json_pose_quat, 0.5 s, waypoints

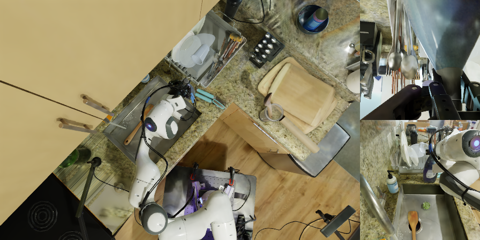R 651 243 414, 78 -38 -49, 43 90 0, 23. Camera 299 228 1504, 13 2 -99, 12 -99 -1
{"arm": {"position": [0.651, 0.243, 0.414], "rotation": [0.491, 0.190, 0.843, -0.113], "gripper": 0.023}}

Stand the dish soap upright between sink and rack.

{"arm": {"position": [0.654, 0.243, 0.412], "rotation": [0.492, 0.189, 0.843, -0.111], "gripper": 0.000}}
